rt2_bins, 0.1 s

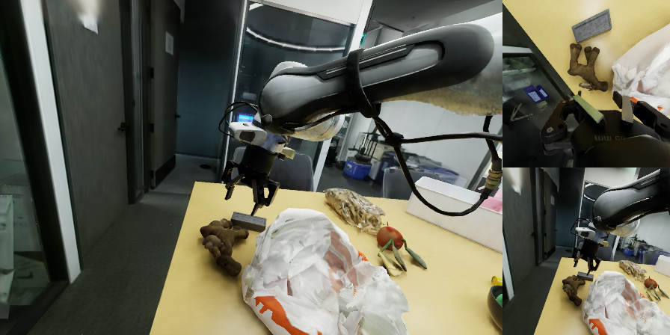R 554 461 174, 1 18 -98, -53 -83 -16, 76. Camera 97 518 444, 93 -14 -33, -9 -98 16

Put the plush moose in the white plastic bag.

0 129 129 120 128 124 141 33
